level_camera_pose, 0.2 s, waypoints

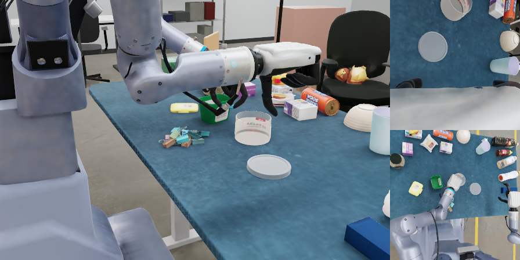R 186 203 671, 23 80 56, 75 -51 42, 100, tips -25 72 137, -35 160 140, -32 79 89, -45 82 71, -59 81 57. L 90 326 969, -4 96 -29, 98 -2 -20, 30, tips -3 95 119, 13 123 144, 18 81 91, 33 83 75, 50 82 65. Camera 413, 0 38 93, 100 0 0
R546551418523580556575449542100t500500500i500500500m500500500r500500500l500500500 L522581492496596471598498480030t500500500i500500500m500500500r500500500l500500500

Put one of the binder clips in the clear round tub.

L531579490498596471598496480016t500500501
